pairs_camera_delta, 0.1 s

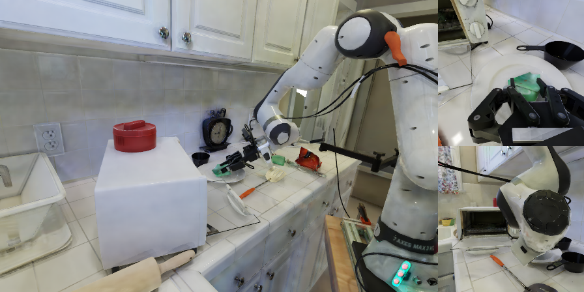R 17 95 959, -88 47 11, -4 -31 95, 49. Camera 417, 6 -95 -30

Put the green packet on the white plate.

position x=-2 y=+6 z=+5 rotation rx=-0.1 ry=-0.2 rz=+0.0 grip=-40
